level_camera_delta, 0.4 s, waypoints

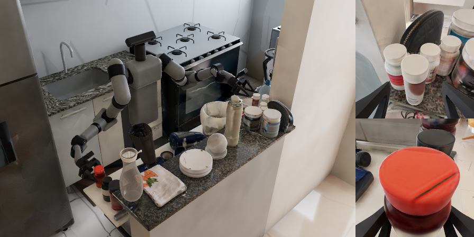R -380 1209 1258, 79 34 -51, -54 0 -84, 53. L 409 1013 1743, 78 35 -51, -55 0 -84, 62. Camera 1284, 0 56 83, 100 0 0

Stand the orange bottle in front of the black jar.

R506517491499501500461 L531509480499500500499
